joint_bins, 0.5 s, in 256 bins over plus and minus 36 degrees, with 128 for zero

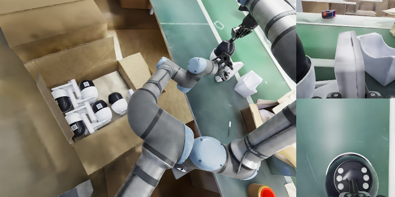R joints -127 -114 -81 -76 90 -27, 436 -774 185, 0 1 -100, -18 -98 -1, 0. L joints -146 -167 -37 -4 51 14, 300 -727 86, -15 -92 -37, -99 14 7, 26. Camera 123 54 727, 25 -36 -90, -41 -88 24

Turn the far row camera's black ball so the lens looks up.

126 133 120 131 128 126 0 128 128 128 128 128 128 1
